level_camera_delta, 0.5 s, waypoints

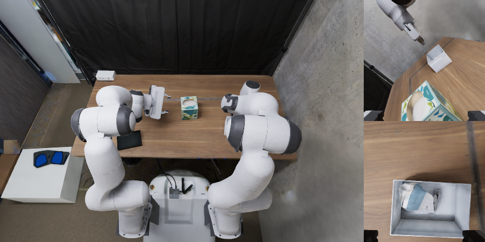R 338 1008 648, 0 100 0, 99 0 -14, 78. L -106 980 719, 94 34 8, -18 66 -73, 76. Camera 1191, -1 86 52, 100 2 0

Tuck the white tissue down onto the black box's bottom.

done
